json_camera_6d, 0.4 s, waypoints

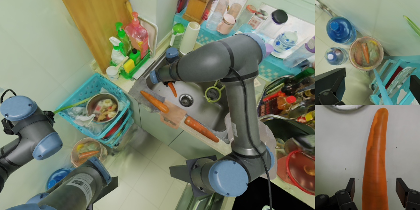R 100 -165 1104, 5 48 87, -87 45 -20, 61. L -504 129 665, -35 40 85, -7 -91 40, 88. Camera 759, 8 -40 -91
{"right": {"position": [0.100, -0.165, 1.104], "rotation": [0.489, 0.751, -0.443, -0.871, 0.451, -0.197], "gripper": 0.061}, "left": {"position": [-0.504, 0.129, 0.665], "rotation": [-0.935, -0.075, -0.346, -0.074, -0.914, 0.399], "gripper": 0.088}}

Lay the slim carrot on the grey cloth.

{"right": {"position": [0.101, -0.161, 1.110], "rotation": [0.491, 0.750, -0.444, -0.870, 0.452, -0.197], "gripper": 0.057}, "left": {"position": [-0.504, 0.129, 0.665], "rotation": [-0.935, -0.075, -0.347, -0.074, -0.914, 0.398], "gripper": 0.088}}
